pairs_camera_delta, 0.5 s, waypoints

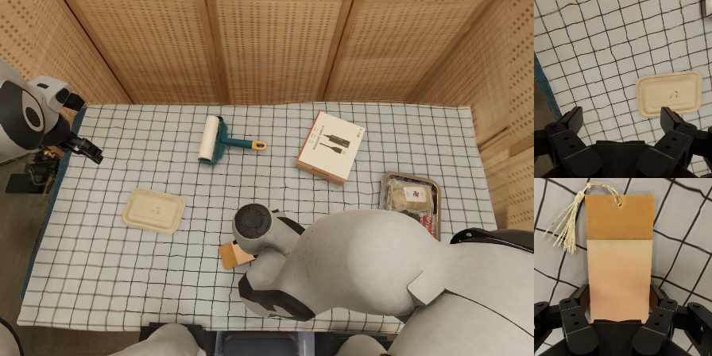R -33 196 843, -2 36 93, 34 88 -33, 65. L -454 -59 712, -1 36 93, 94 31 -11, 85. Camera 871, 1 -36 -93

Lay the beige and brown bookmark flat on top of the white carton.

R: position x=+6 y=-3 z=-14 rotation rx=-0.3 ry=+0.3 rz=-0.6 | L: position x=+0 y=+0 z=+0
